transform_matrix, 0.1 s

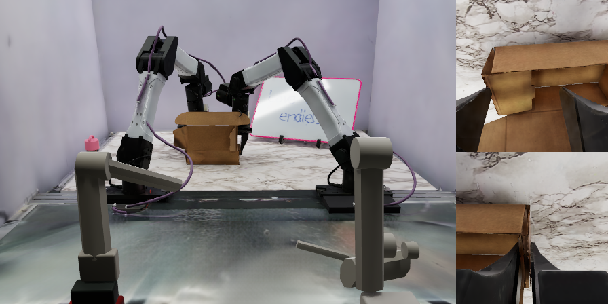R 341 2 38, 19 3 -98, -2 -100 -3, 8. L 361 145 69, 8 -9 -99, -4 -100 9, 83. Camera -1078 50 461, 96 -1 -29, -1 -100 0
right matrix: 0.981 -0.020 0.192 0.341 -0.026 -0.999 0.029 0.002 0.191 -0.033 -0.981 0.038; gripper: 0.008
left matrix: 0.996 -0.035 0.083 0.361 -0.027 -0.995 -0.094 0.145 0.086 0.092 -0.992 0.069; gripper: 0.083

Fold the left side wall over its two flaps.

right matrix: 0.981 0.015 0.193 0.339 0.014 -1.000 0.010 0.000 0.193 -0.007 -0.981 0.034; gripper: 0.000
left matrix: 0.999 -0.031 0.040 0.352 -0.027 -0.995 -0.100 0.146 0.042 0.098 -0.994 0.062; gripper: 0.082
